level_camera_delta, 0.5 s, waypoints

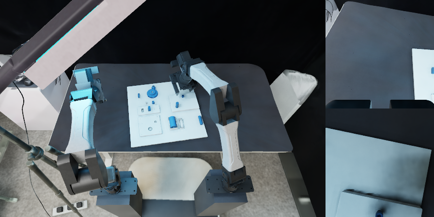R 111 848 661, -13 92 36, 94 0 35, 74. L -286 721 518, -16 70 69, 97 0 23, 0. Camera 917, 0 84 55, 100 0 0

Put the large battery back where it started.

R481479431501431498501 L500500500500500500500
